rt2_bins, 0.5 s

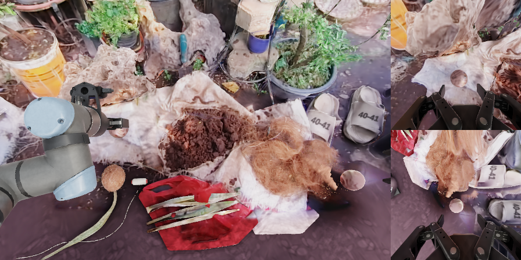R 323 -570 168, 8 11 -99, 90 -43 3, 88. L 508 255 147, 42 0 -91, 1 -100 0, 83. Camera 169 4 761, 45 -4 -89, -5 -100 2

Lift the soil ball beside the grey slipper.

0 128 128 128 128 128 128 0 128 128 128 128 128 128 13
